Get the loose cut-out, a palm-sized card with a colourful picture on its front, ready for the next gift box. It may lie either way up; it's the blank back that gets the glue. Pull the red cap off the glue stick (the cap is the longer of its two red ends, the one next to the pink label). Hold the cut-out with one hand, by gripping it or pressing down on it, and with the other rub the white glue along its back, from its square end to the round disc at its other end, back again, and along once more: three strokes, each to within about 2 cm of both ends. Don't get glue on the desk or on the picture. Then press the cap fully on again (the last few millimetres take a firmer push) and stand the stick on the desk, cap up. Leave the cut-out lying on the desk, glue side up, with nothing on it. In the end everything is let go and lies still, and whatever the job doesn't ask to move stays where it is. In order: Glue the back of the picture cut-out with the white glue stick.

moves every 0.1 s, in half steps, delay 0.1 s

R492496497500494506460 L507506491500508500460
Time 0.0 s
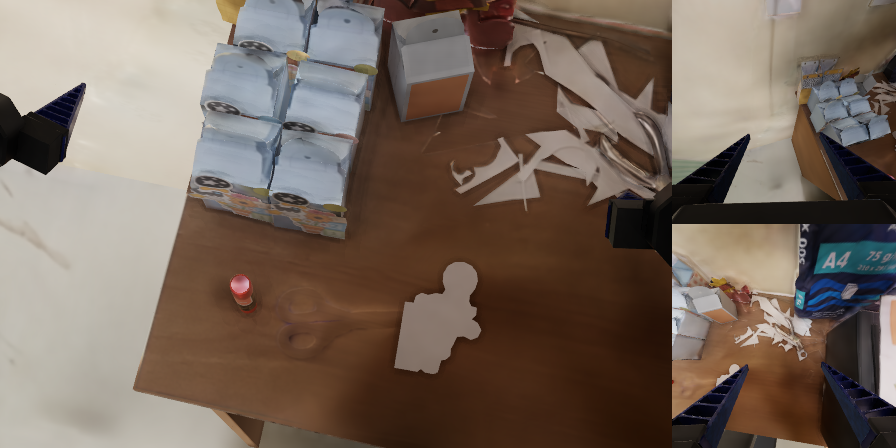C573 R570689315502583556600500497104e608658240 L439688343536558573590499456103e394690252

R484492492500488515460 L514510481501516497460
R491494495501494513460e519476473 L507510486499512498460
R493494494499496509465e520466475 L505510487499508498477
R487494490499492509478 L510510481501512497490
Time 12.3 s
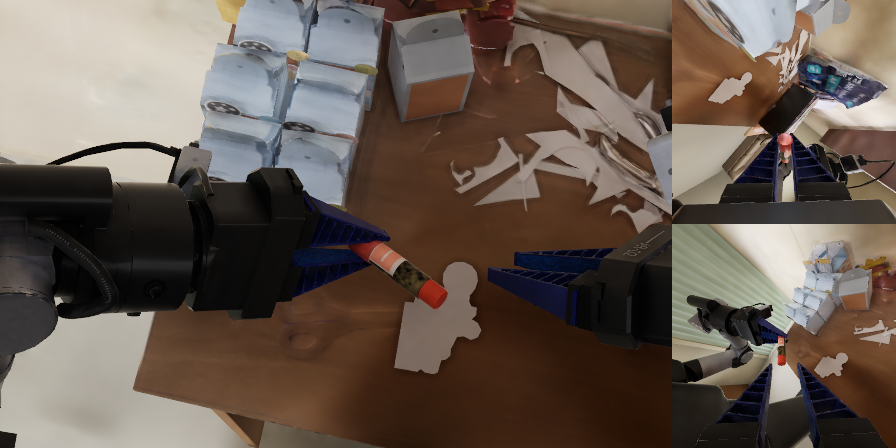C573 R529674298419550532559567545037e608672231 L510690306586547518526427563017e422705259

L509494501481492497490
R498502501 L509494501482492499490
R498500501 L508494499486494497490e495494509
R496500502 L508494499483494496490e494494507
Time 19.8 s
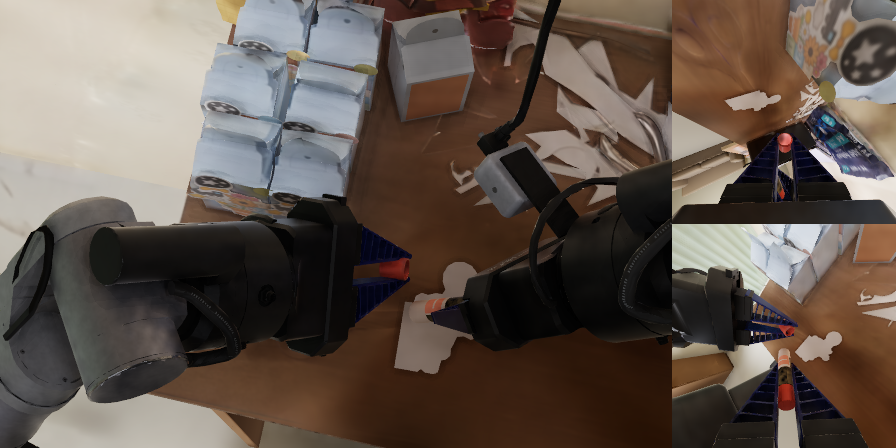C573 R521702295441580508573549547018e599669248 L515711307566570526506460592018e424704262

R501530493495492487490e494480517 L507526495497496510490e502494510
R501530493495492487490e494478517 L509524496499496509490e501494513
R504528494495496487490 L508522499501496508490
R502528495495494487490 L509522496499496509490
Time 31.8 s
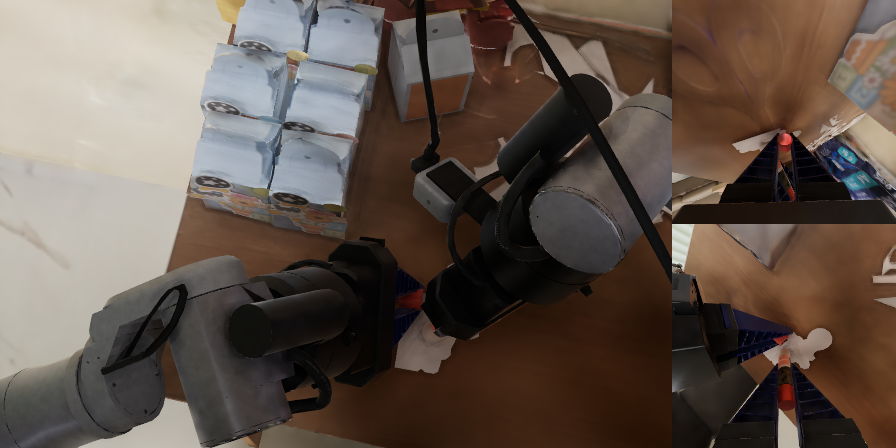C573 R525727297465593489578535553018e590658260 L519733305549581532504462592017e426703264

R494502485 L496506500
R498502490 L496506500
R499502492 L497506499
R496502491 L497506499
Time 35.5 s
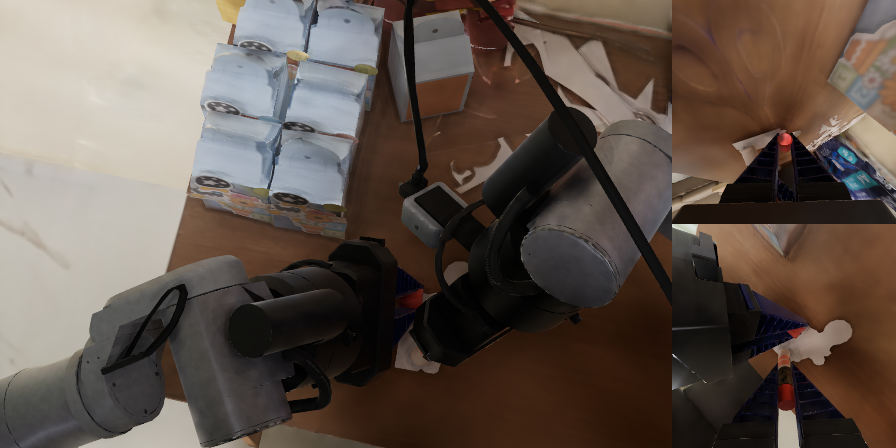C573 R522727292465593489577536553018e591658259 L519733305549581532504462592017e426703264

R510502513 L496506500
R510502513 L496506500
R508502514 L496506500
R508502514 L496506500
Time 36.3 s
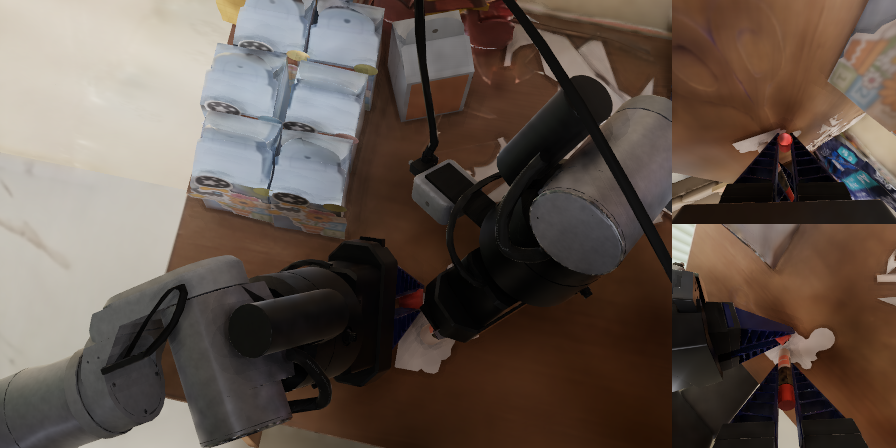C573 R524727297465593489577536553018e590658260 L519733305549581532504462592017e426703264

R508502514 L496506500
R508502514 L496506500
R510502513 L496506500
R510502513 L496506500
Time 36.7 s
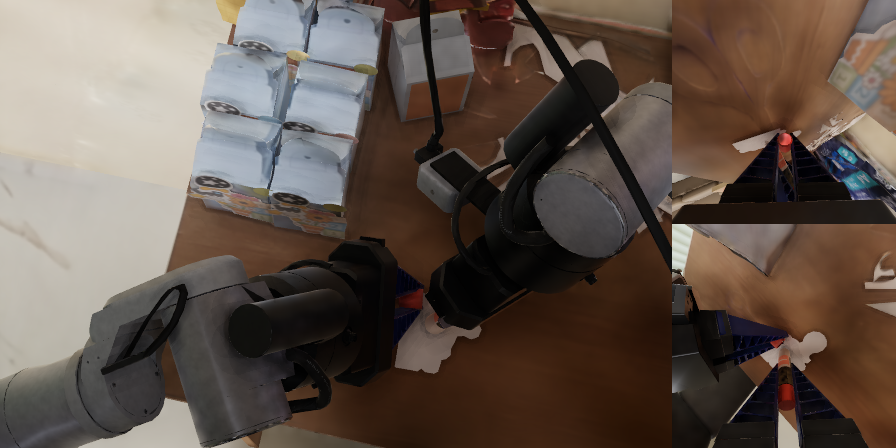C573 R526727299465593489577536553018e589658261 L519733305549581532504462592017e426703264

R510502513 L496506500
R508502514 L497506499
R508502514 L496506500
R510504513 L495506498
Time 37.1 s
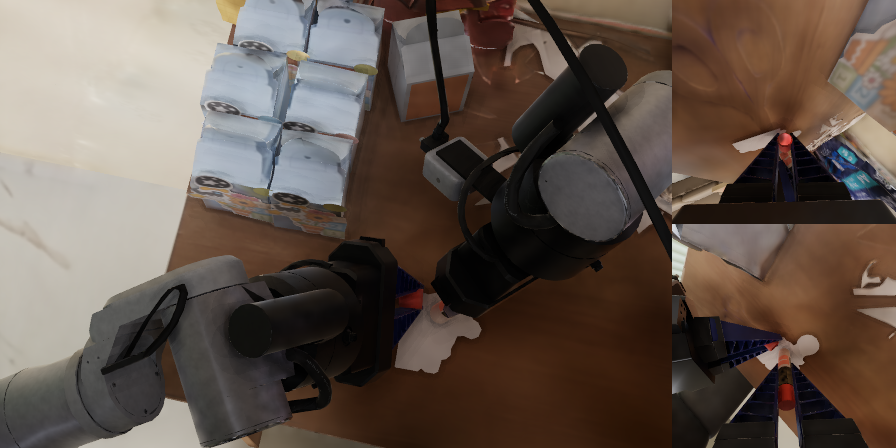C573 R527727302465593489577536553018e588658262 L519733305549581532504462592017e426703264

R510504513 L496506500
R510502513 L496506500
R510502513 L496506500
R510502513 L496506500
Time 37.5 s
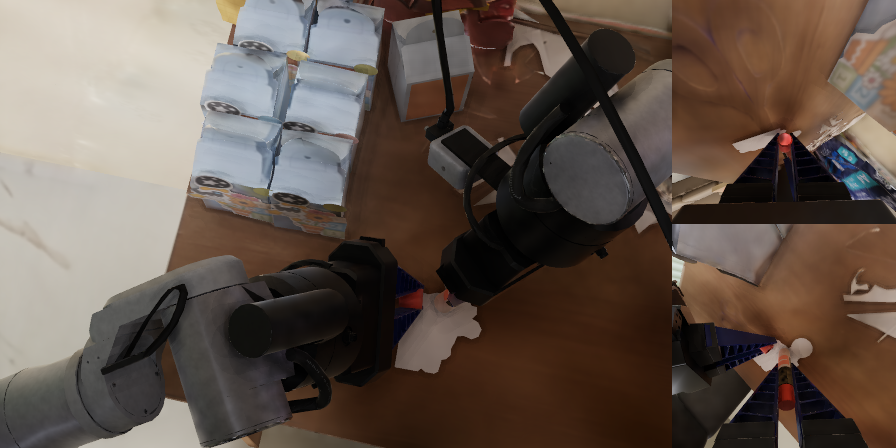C573 R528727304465593489577536553018e587658263 L519733305549581532504462592017e426703264

R510502513 L495506498
R509502511 L496506500
R507502512 L496506500
R508502514 L496506500
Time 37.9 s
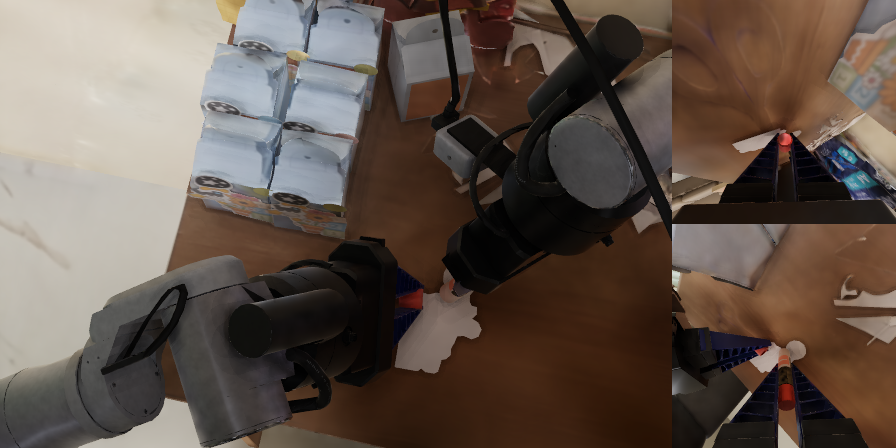C573 R529727306465593489577536553018e586657263 L519733305549581532504462592017e426703264

R510502513 L496506500
R509502511 L496506500
R509502511 L495506498
R508502514 L495506498
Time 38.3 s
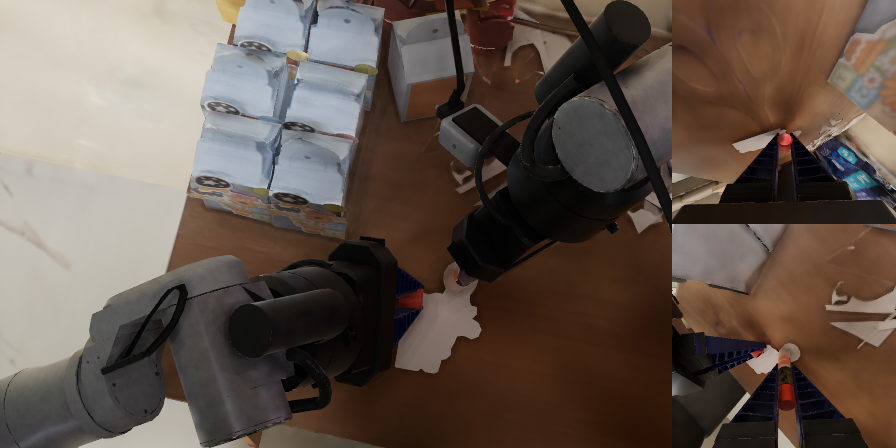C573 R530727309465593489577536553018e584657264 L519733305549581532504462592017e426703264

R508502514 L496506500
R509502511 L496506500
R509502511 L495506498
R506502510 L495506498
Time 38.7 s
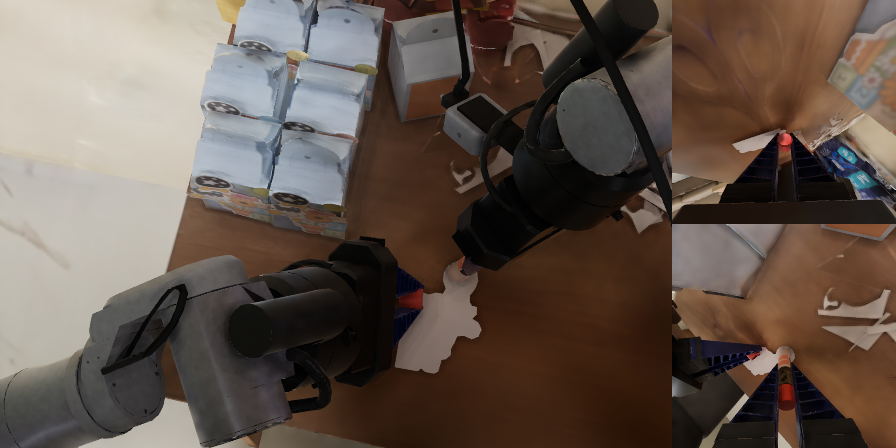C573 R531727311465593489577536553018e583657265 L519733305549581532504462592017e426703264

R506502509 L496506500
R504502505 L496506500
R503502501 L496506500
R502490499 L495496498
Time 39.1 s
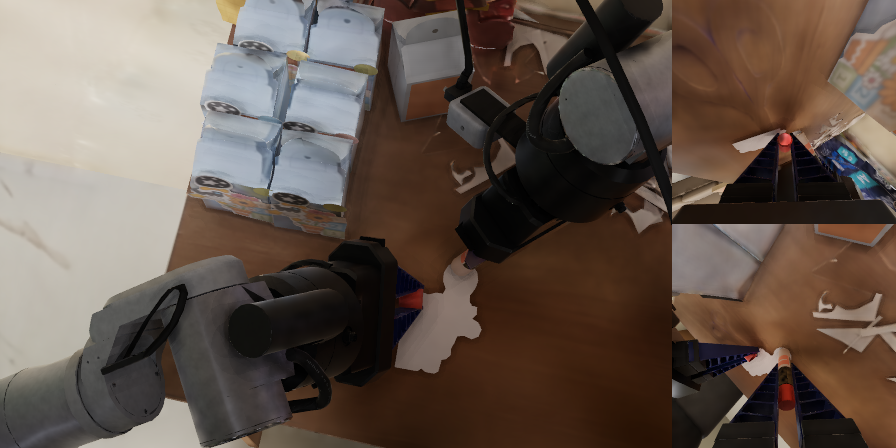C573 R532727313465593489577535553018e582657266 L519733305549581532504462592017e426703264

R501480497 L495488498
R499470498 L498480501
R493466499502500504490 L502472504
R494474500 L503476503
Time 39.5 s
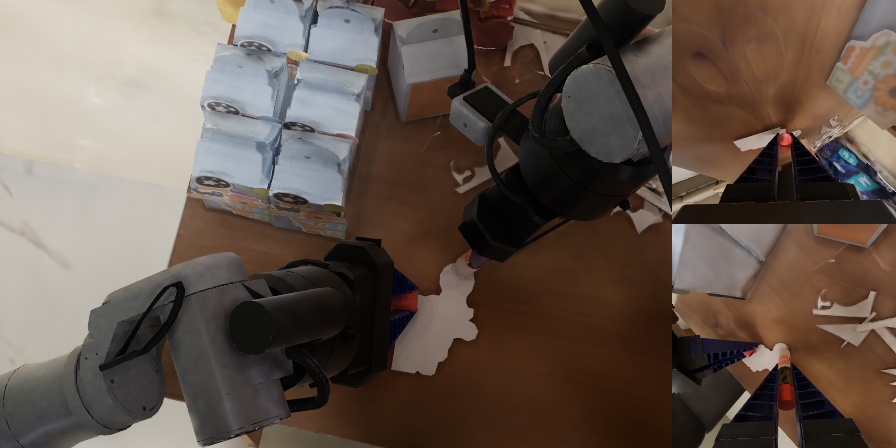C573 R532724312465593489578535552018e583655266 L518732305547583531504463593017e426703265

R494476496503504507490 L502474504501502493490
R491470493506506510490 L500468504501504491490
R491470493507506512490 L498466505502504488490
R488470492506504515490 L499466503502504488490
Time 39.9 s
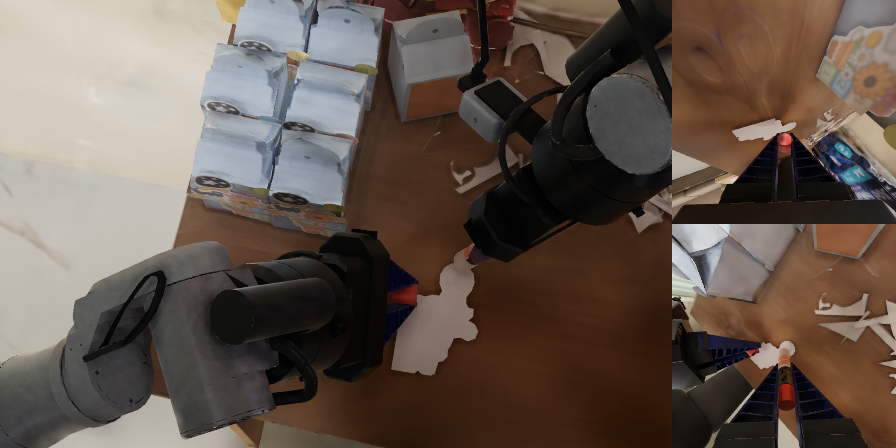C573 R531719311461592493578537551018e587654263 L518727305551581530505463593017e425702266

R491474495505504513490 L499472503501504491490
R491474495505506511490 L499470503503504490490
R491472493505506513490 L497470503503504490490
R490470491505504513490 L497470503503506490490
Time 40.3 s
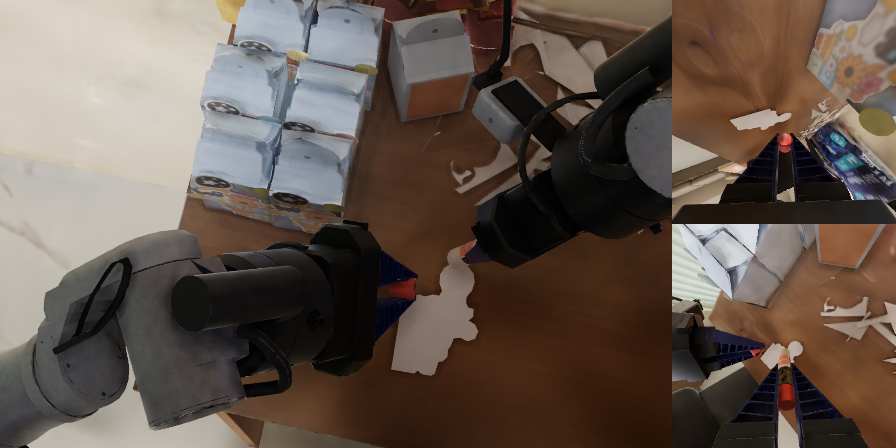C573 R530714310453588499576542549018e593654259 L517722305557577529505462592017e422701265

R490470491505504513490 L495468504502506488490
R488468492507506512490 L495468504500504489490
R493480494504504509490 L497478503501502493490
R491478495504502509490 L500478504501502493490
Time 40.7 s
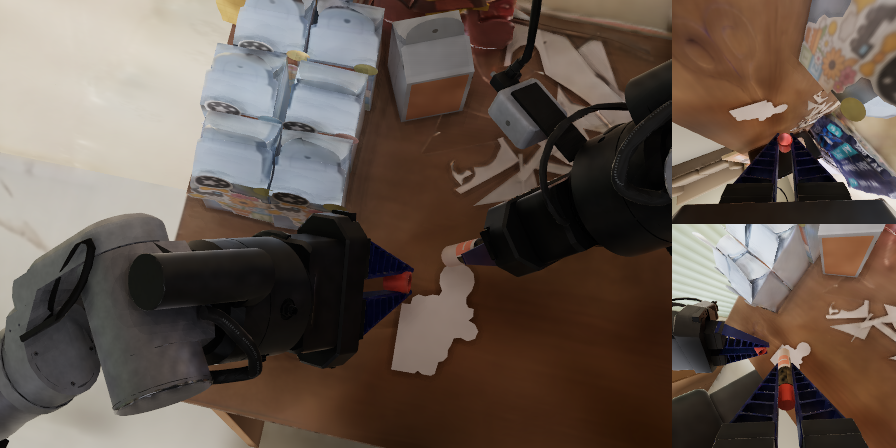C573 R528709309446584504575545548018e597654255 L516717305562574526506462592017e419700265

R491474495504504509490 L496472502501504491490
R490468491505504511490 L495468504503504490490
R490470491505506513490 L495470504503504490490
R491470493505506513490 L497468503501504491490
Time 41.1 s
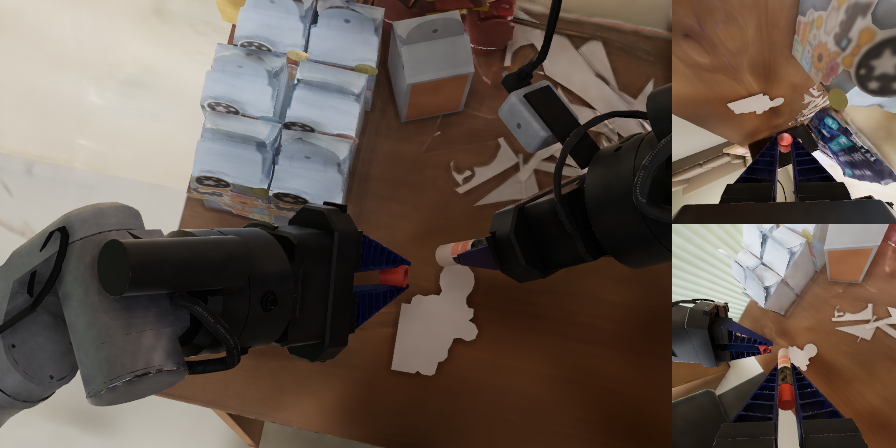C573 R527703307440580508573549547018e601653251 L515713306567570525507461592017e416699264

R493474492504504509490 L497472503501502493490
R493472492504504509490 L498470505503504492490
R490470491505504511490 L497468503503506490490
R491470493505504513490 L493468505503504490490
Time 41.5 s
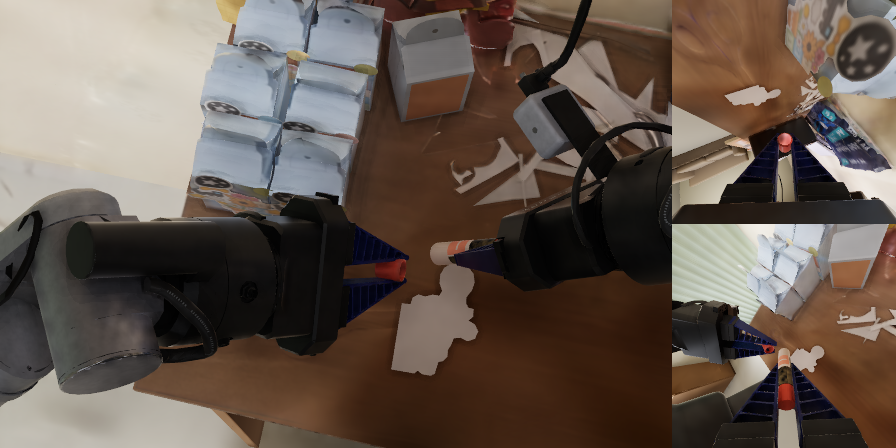C573 R525698306435575513571553546018e604653247 L514707306571566523508460591017e415698264

R491468493505504513490 L493470505501502491490
R493468492505504511490 L495470504500502489490
R493474492504504509490 L497474503503504490490
R493476492505504511490 L496476506501504493490
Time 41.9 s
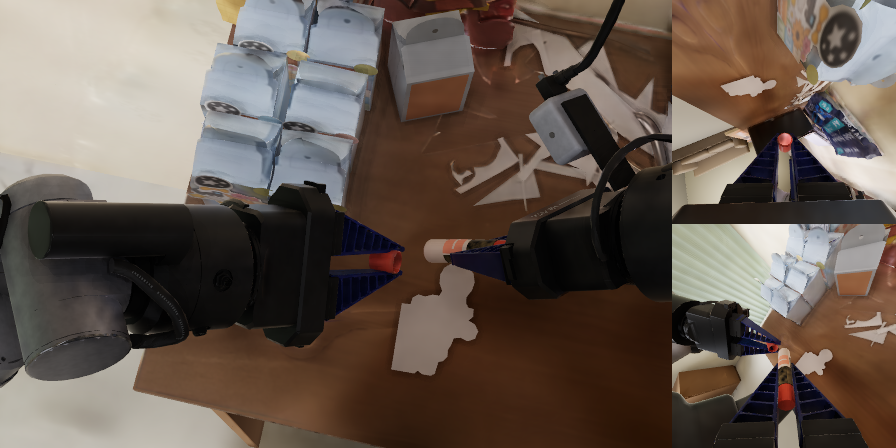C573 R524693305430569518568557546018e607653242 L513702306576562521508459591017e413698264

R492472490505504513490 L495472504501504491490
R493470492505506513490 L494466507502504488490e502504495
R491468493505506513490 L493468505502504488490e501506493
R492470490505504513490 L495472504502502488490
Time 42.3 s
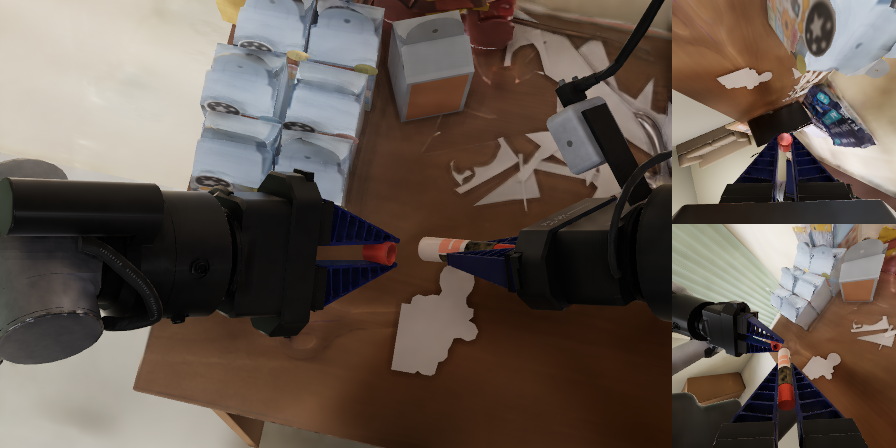C573 R522687303425562523565561546018e610653237 L512697307580557518509458591017e412698263

R488474492505504513490 L497470503503502490490
R483476494505506513490 L501468502501504491490
R481474495505506513490 L502464504502504488490
R483476494505504513490 L500466504503504490490
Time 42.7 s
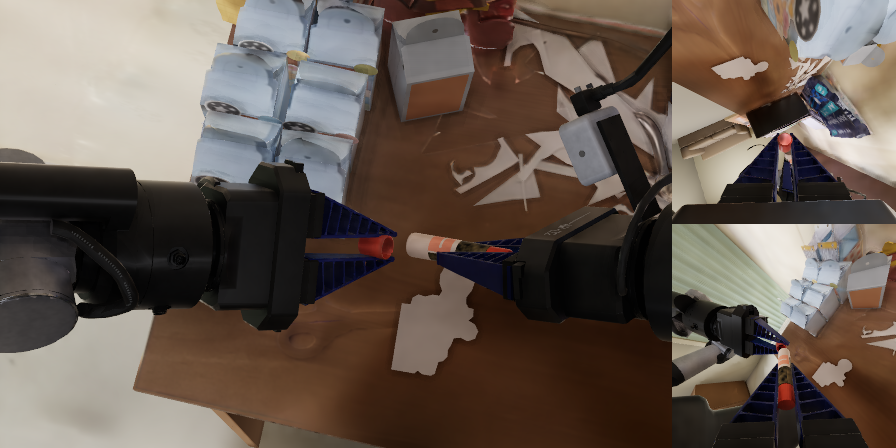C573 R520682302421554529561565546018e612653233 L512692307584551516509458590017e412698263

R492486497501502508490 L501480502
R499496498 L501490502
L501492502
L501492502
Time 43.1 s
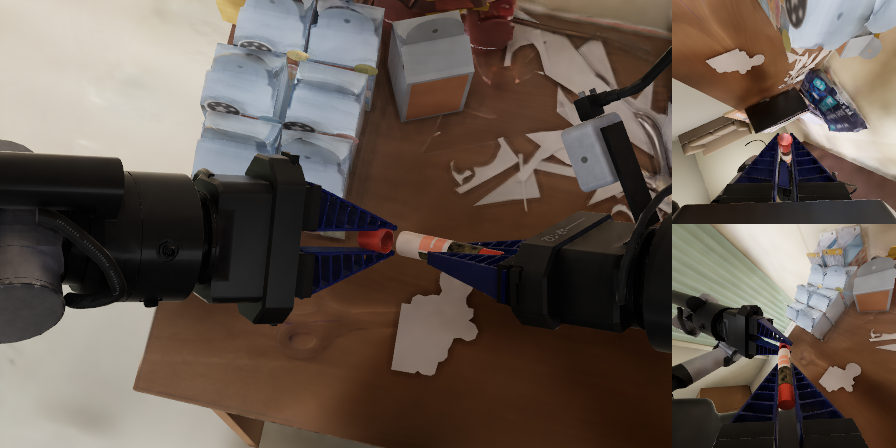C573 R518680302419550531559567546018e613654231 L511689307586549515508457590017e412698263

L501494502
L501494502
L500494500
L502496499
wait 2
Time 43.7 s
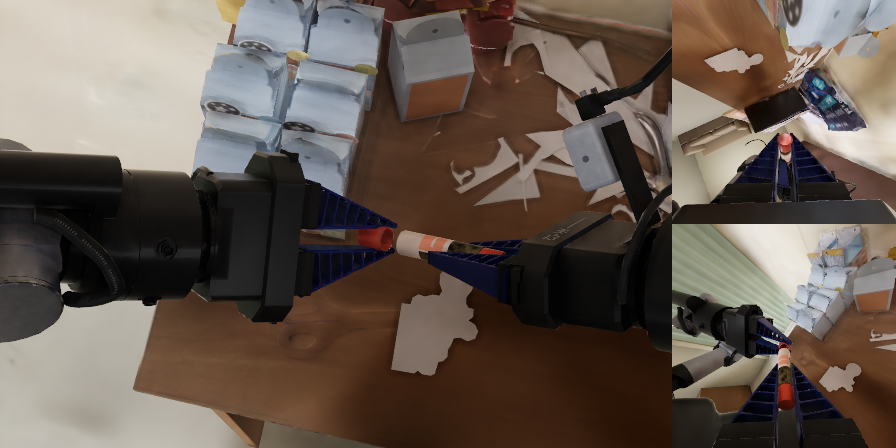C573 R518680302419550530559567546018e613654231 L511689307586549515508457590017e412698263

R494502500 L502498499
R492504501499498498490 L504498498
R492504501 L504498498
R493502503 L506498498
R493504503 L506498498
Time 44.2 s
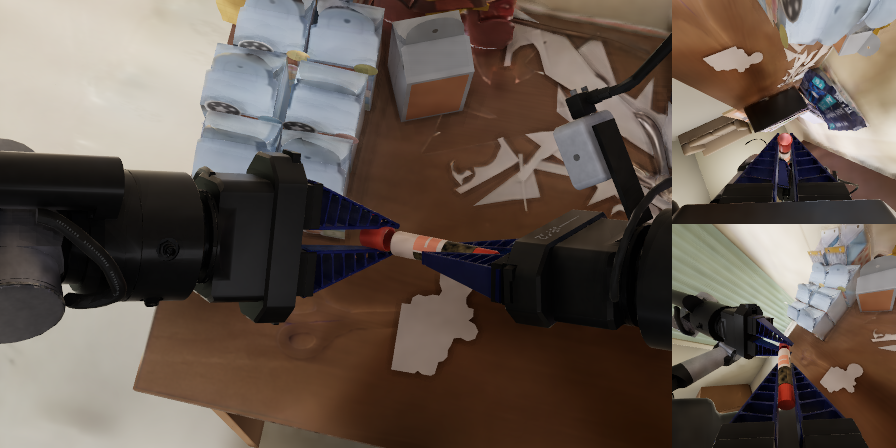C573 R517680302419551530558567546018e612654233 L512688307586548515508457590017e412697264

R493504503 L506498498
R493504503 L504496498
R490504502 L504496498
R490504502 L504498500
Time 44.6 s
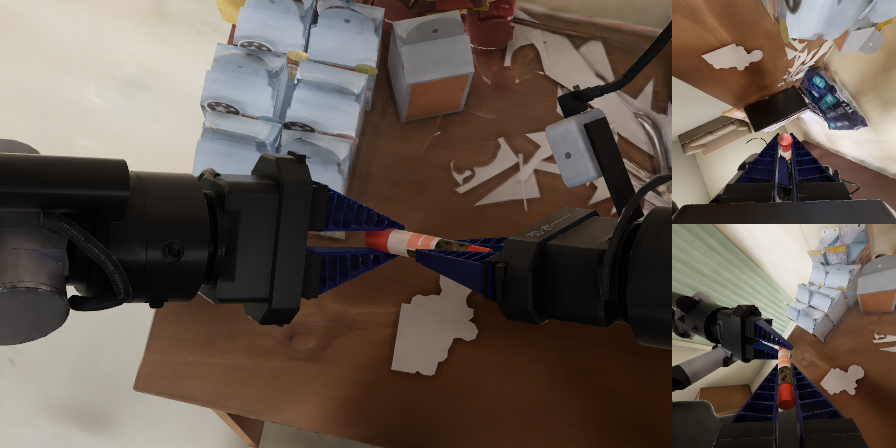C573 R516681303419551530559567546018e612655233 L513688306586548515508457590017e412697264

R490504502 L504498500
R490504502 L504498498
R492504501 L504498498
R492504501 L504498498
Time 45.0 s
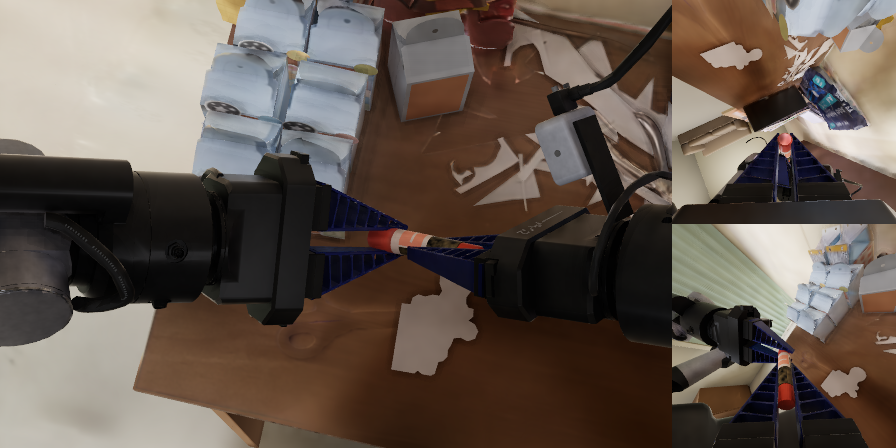C573 R515682303419551530559567546018e611655235 L513688306586548515508457590017e413697265

R492504501 L506496498
R492504501 L506496498
R493502499 L505496496
R495500498 L503498497
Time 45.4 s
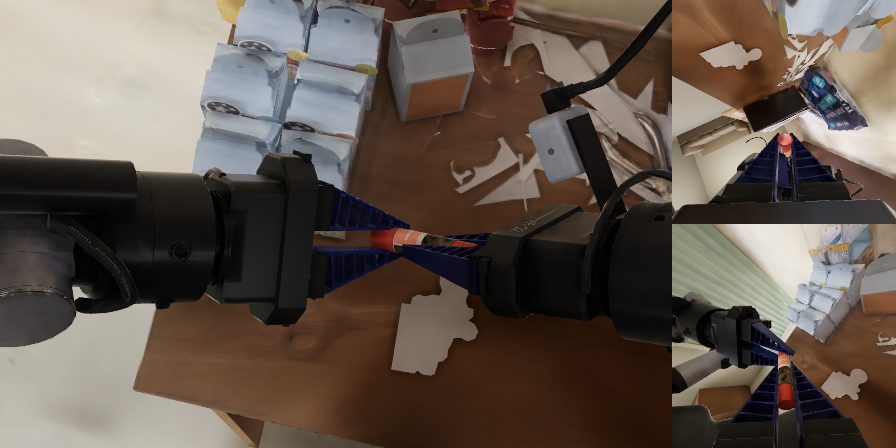C573 R514683304419551530559567546018e611656235 L514687307586549516508457590017e413697265

R497500497 L503498497
R497500497 L503498497
R495500498 L503498497
R497500497 L503498497
R497500497 L503498497
R497500497 L503498497
R497500497 L503498497
R497500497 L503498497
R497500497 L503498497
R497500497 L503498497
R497500497 L503498497
R498498496500500500520 L501498497
R502498495500500500520 L499500498
R512492493500500500515 L490506502
R524486495 L480514508
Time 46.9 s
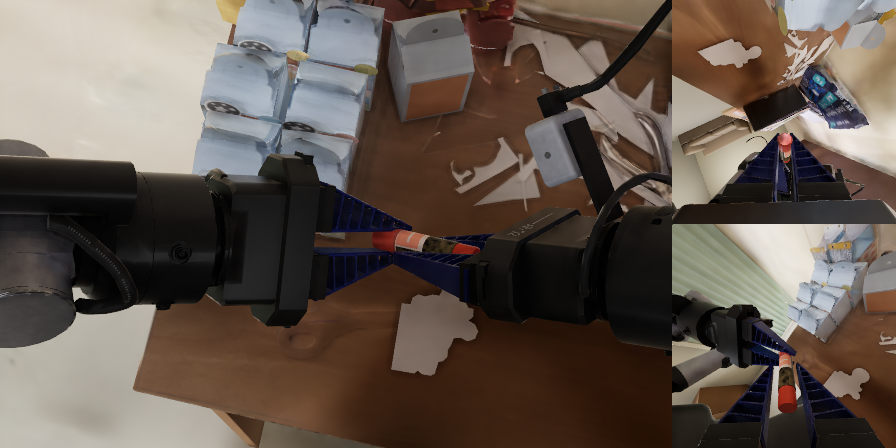C573 R514682303419551529559567546035e611655235 L514687306586548515509456589017e413697265

R527484493 L473518513
R526488494 L476516514
R524488495 L485510510
R526486494 L491506506
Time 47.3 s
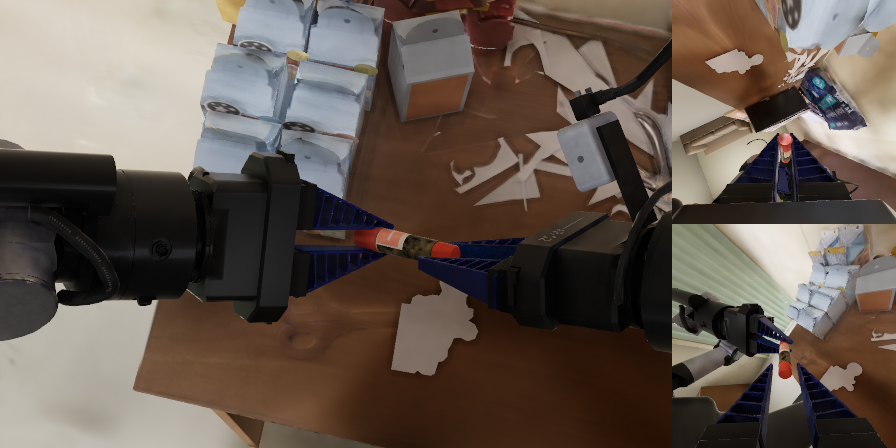C573 R518680301419551529559567546036e613653232 L511689307586548515509456589017e411698263

R528484495 L495504504
R526486496 L495504504
R517492500 L495506504507502501490
R511496500 L493506503517506504490
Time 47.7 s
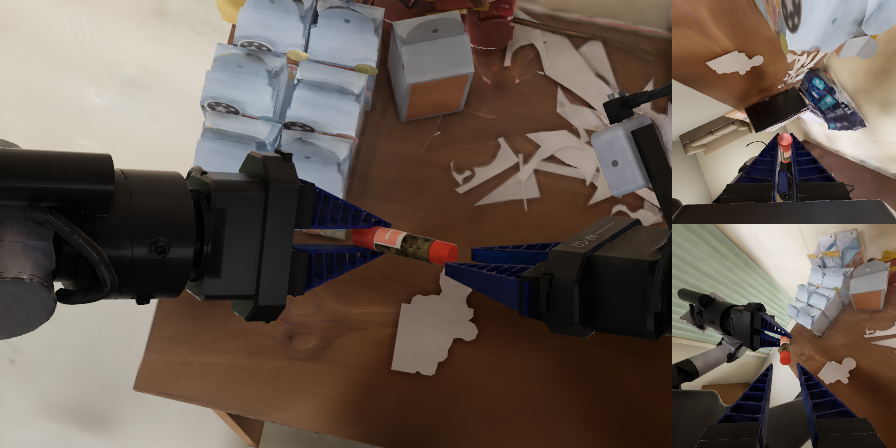C573 R522677300419551529559567546036e614651229 L510689307586548515509456590017e411698262

R511496500 L493508503526510505490
R513496499 L492508501530514505490
R513496499 L492512501531514507490
R513496499 L494512500533516506490
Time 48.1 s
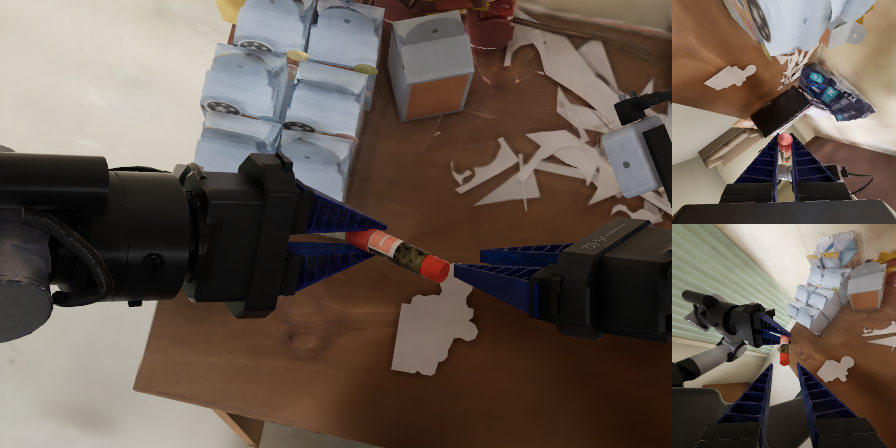C573 R524676299419551529559567546036e615651227 L509690308587547517518439577017e409698261

R511496500 L493512499533516506490
R511494500 L491514499531514507490
R513494499 L491514499531514507490
R513496501 L491514499531514507490
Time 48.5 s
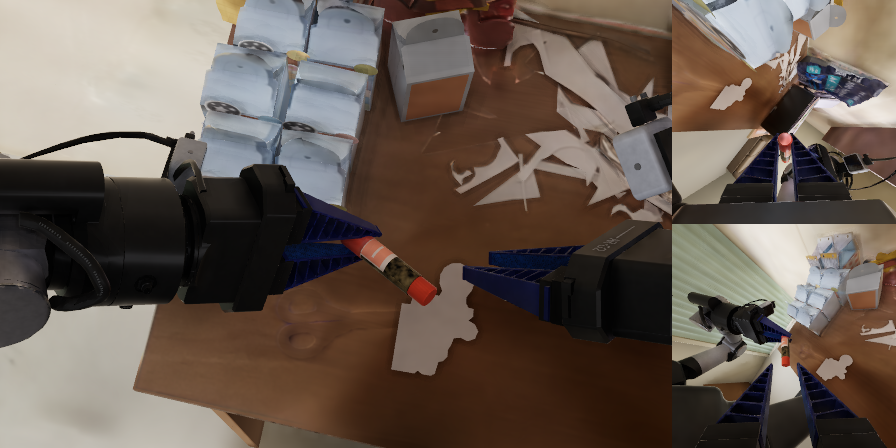C573 R525675298419551529559567546036e615650226 L508692307587546518529423556017e408698259

R513496499 L489514500531514507490
R511494500 L488516498533514506490
R511494500 L490516497533514506490
R513494499 L489516500532514509490
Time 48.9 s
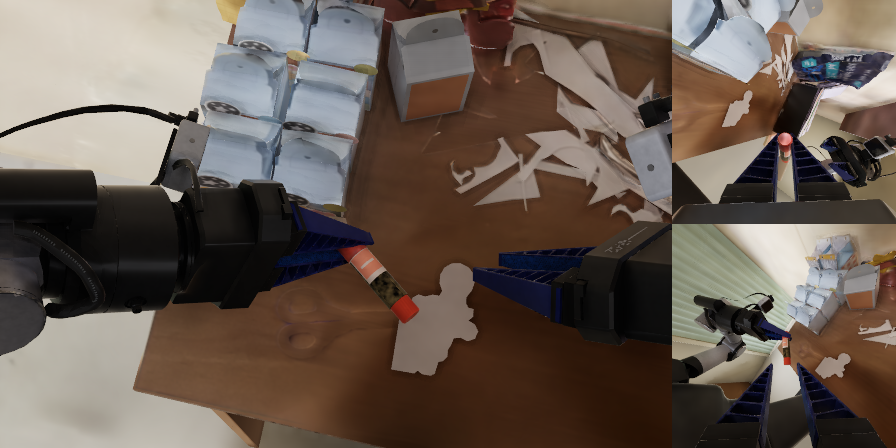C573 R527674298419551529559567546036e615649225 L507694307587545520538413531017e405698257

R513496499 L489516500532514509490
R513496499 L488516498531514507490
R513496499 L488516498531514507490
R511494500 L488516498532514509490
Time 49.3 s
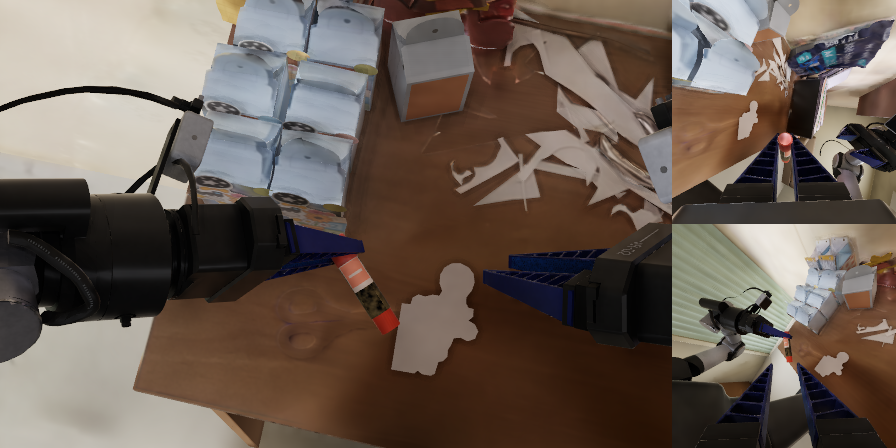C573 R528673297419551529559567546036e616649224 L505697307587544521544410508017e404698255

R511494500 L490516497532514509490
R513494499 L490516497532514509490
R513496499 L488518498532514509490
R511496500 L489518500532514509490e496506480
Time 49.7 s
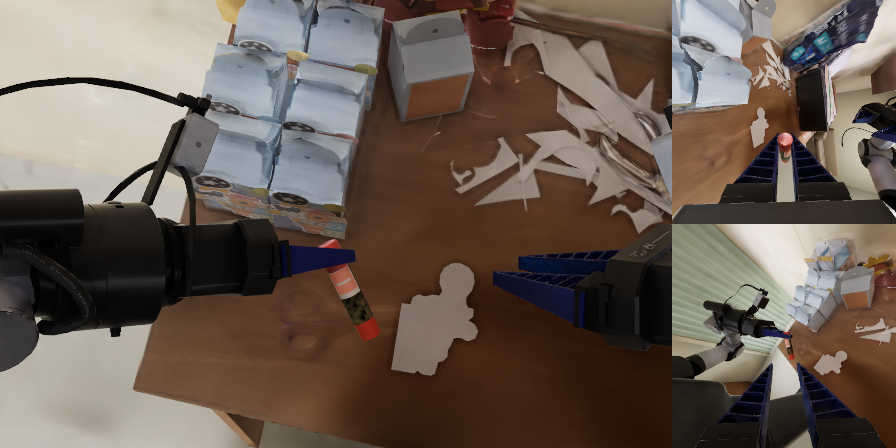C573 R530672297419551529559567546036e616648223 L503699306587544522548414481017e402697252

R511496500 L488518498532512509490e496506480
R513494499 L488514498533512508490
R513494499 L487514501532514509490
R513494499 L489516500532514509490
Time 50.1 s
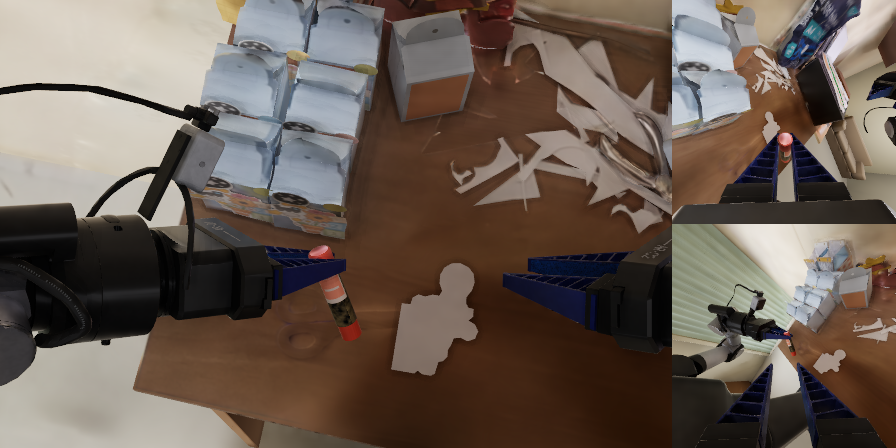C573 R531671296419551529559567546036e616647222 L502702306587543524549426455017e400698248

R513496499 L489516500532512509490
R511496500 L488518498532512509490
R511494500 L490516497532514509490
R512494497 L490516497531514511490
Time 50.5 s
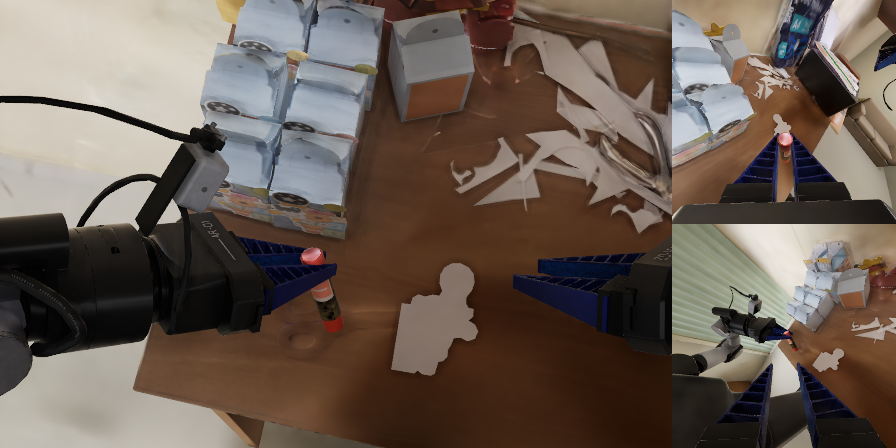C573 R533670296419551529559567546036e617647221 L500705306587541526546445430017e398697245

R513494499 L490514497532512511490
R511496500 L490514497532512509490
R511494500 L490516497530514509490
R512494497 L490514497532514511490
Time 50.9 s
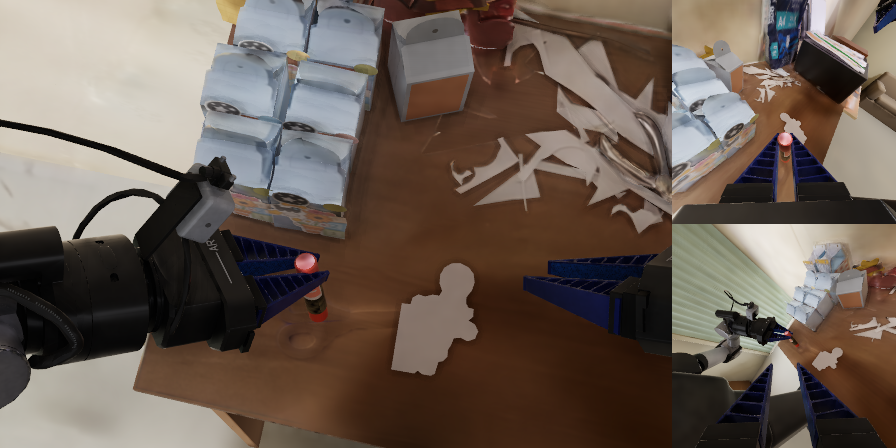C573 R534669295419551530559567546036e617646220 L498707306587541527541468415017e396697242

R513494499 L490516497532512511490
R513496499e500506496 L492518497531512511490
R509496501 L493520499520508507490
R507498501 L496520500508504503490
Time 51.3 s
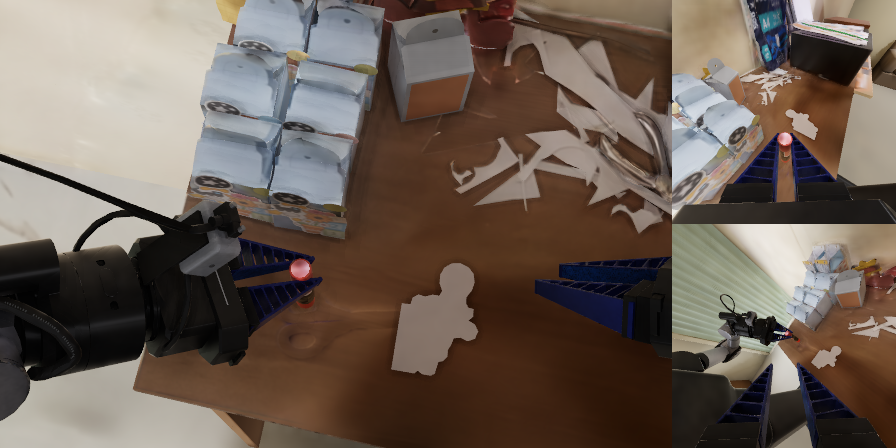C573 R536668295419551529559567546036e617646219 L497709305587540528534492406017e395696239

R507498501 L496520500503500503490
R506500500 L496518500503500503490
R504498500 L495518498503502503490
R504498500 L496516500503502501490
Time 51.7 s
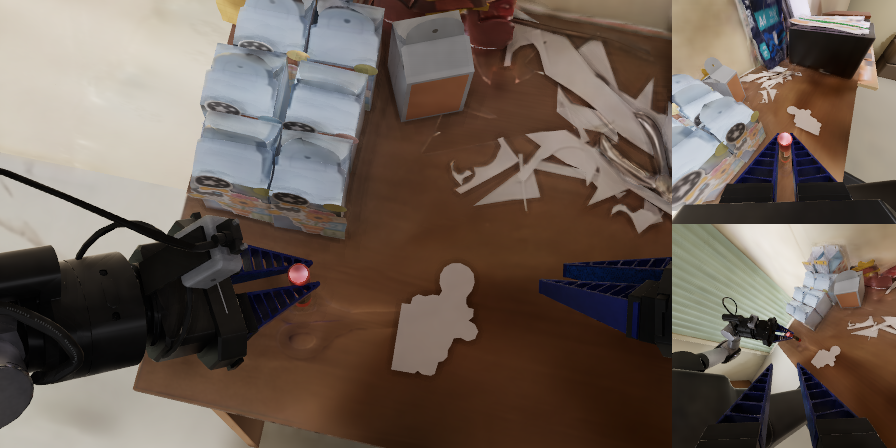C573 R537668295419551530559567546036e617646219 L496712305587540529533497406017e395696237

R504498500 L496514500503500501490
R504498500 L496514500
R504498500 L497514499503502501490
L498510501
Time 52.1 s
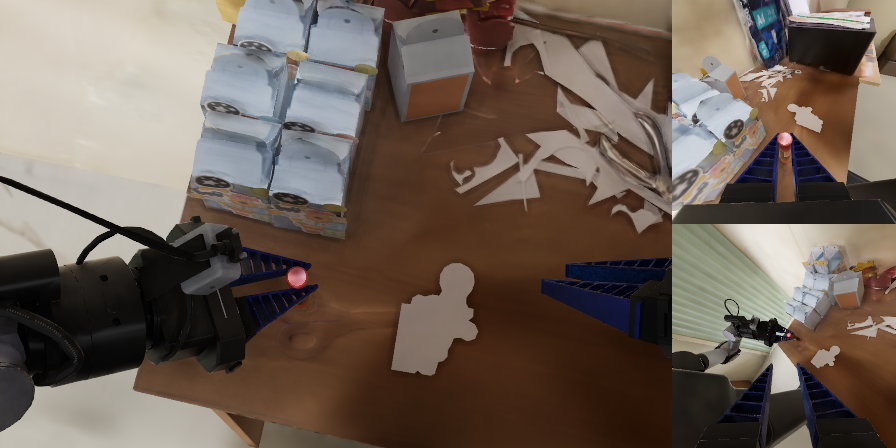C573 R537668295419551530559567546036e617646219 L496714305587540529532500405017e395697236

L498510501
L497510499
L497512499
L497512499
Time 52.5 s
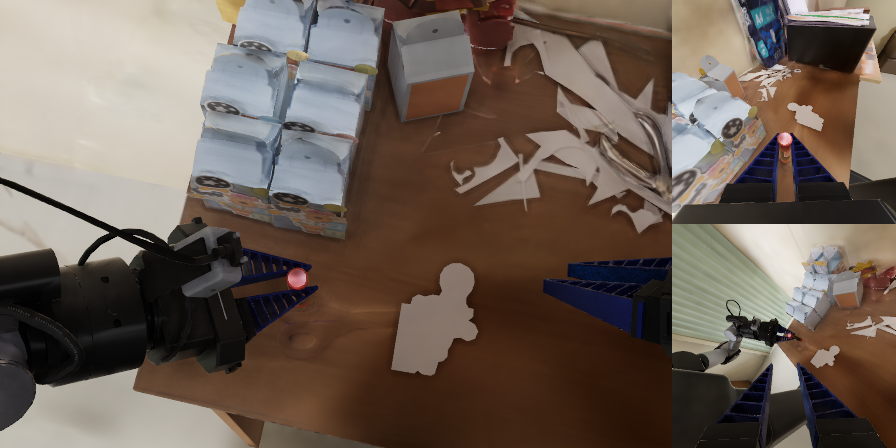C573 R537668295419551530559567546036e617646218 L496716305587540529531500405017e395697235

L498512501
L498514501
L497510499
L497510499
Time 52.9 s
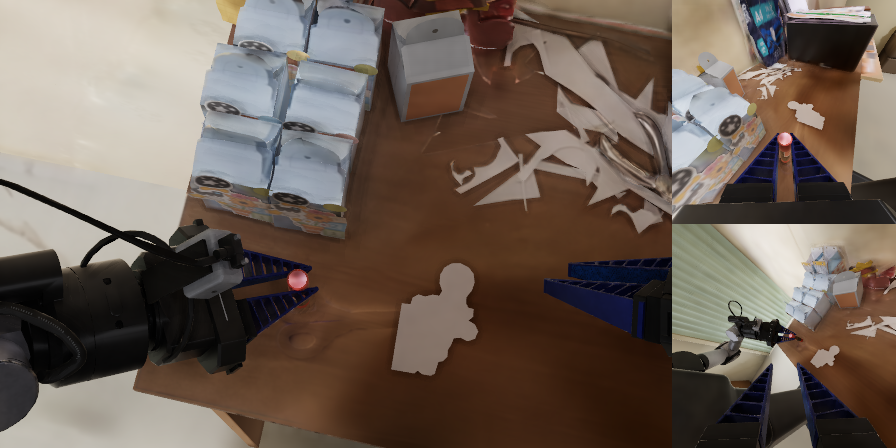C573 R537668295419551530559567546036e617646218 L496717305587540529531500405017e395697235

L498510501
L497510499
L497506499
L497504499
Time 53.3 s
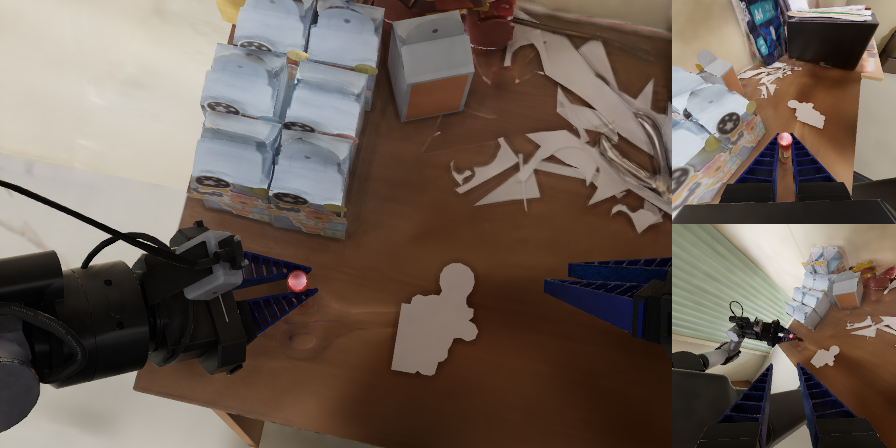C573 R537668295419551530559567546036e617646218 L496718305587540529531500405017e395697235

L497504499
L497504499
L497504499
L498504501
L498504501
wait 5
L498502501501500502531
L498502501501500502531
L500500500500500500523
L502498499500500500505
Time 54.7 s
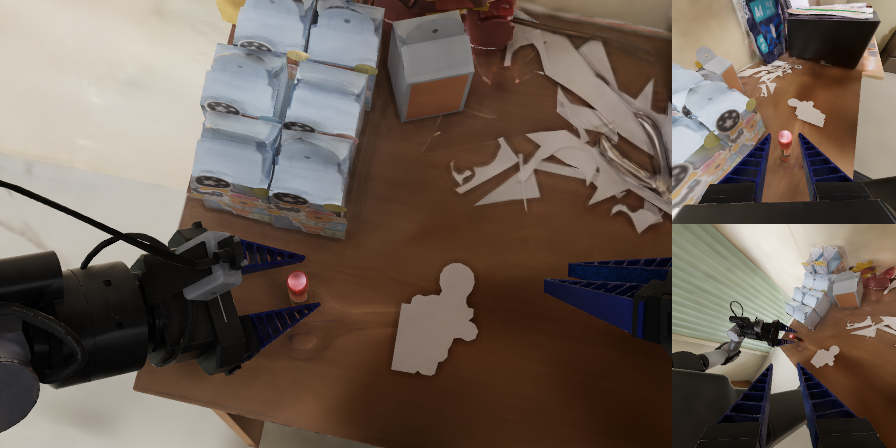C573 R537668295419551530559567546036e617646218 L496719305587541529531500405044e395697234

hold
hold
hold
L495494498
L488492496
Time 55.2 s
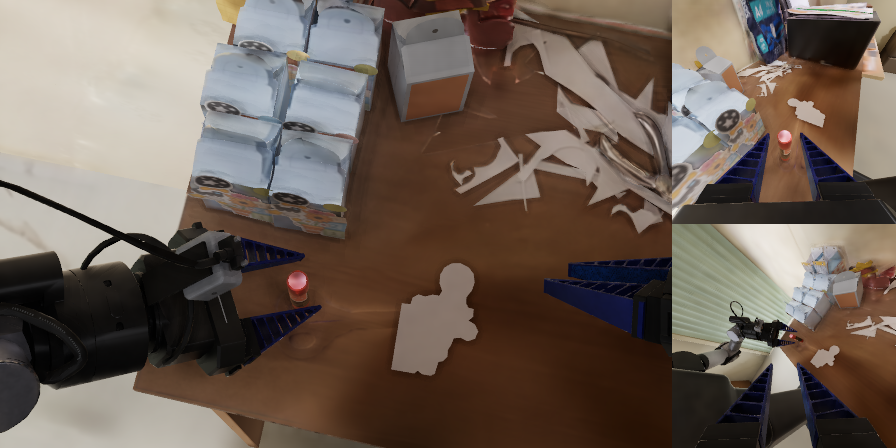C573 R537668295419551530559567546036e617646218 L496719305587541529531500405046e395697234

L475488493
L466484490
L456474488
L453466485
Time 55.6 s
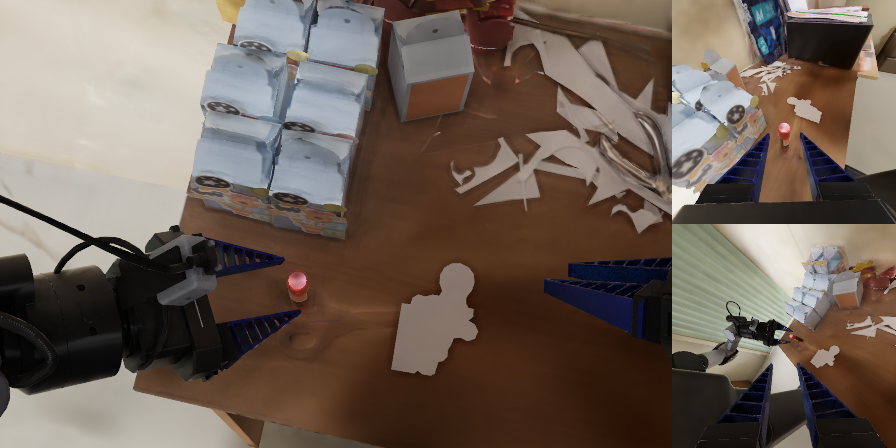C573 R537668295419551530559567546036e617646218 L490716303587541528531500405046e391694231

L455456486
L461450488
L479470496
L494492500
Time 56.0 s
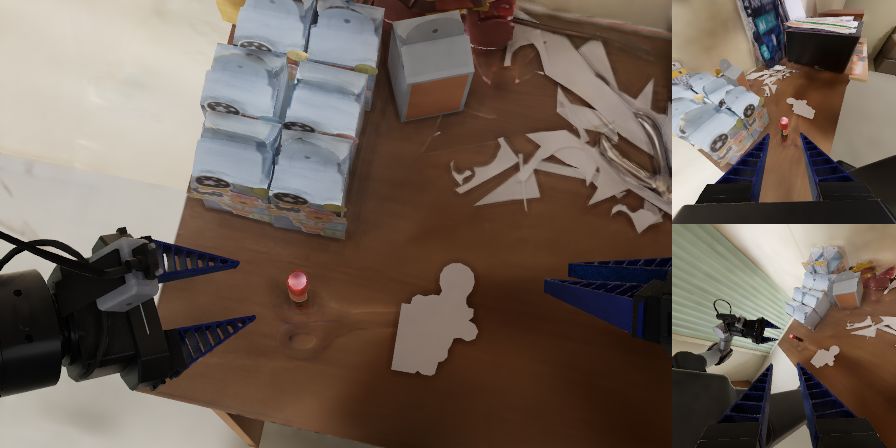C573 R537668295419551530559567546036e617646218 L482707301587541529531500405046e386688227

hold
hold
hold
hold
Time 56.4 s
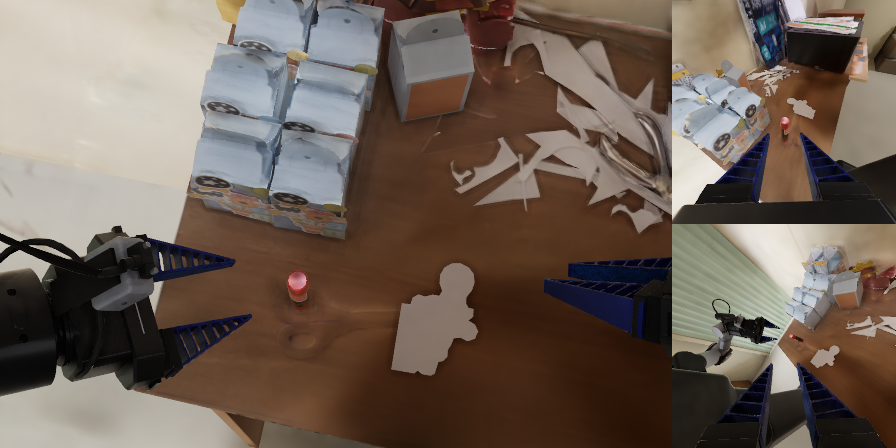C573 R537668295419551530559567546036e617646218 L482707301587541529531500405046e385687227

hold
hold
hold
hold
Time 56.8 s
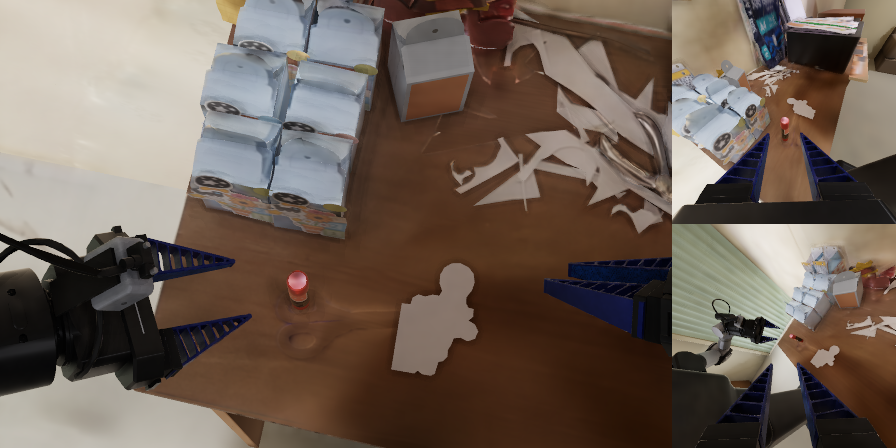C573 R537668295419551530559567546036e617646218 L482707301587541529531500405046e385687227

hold
hold
hold
hold
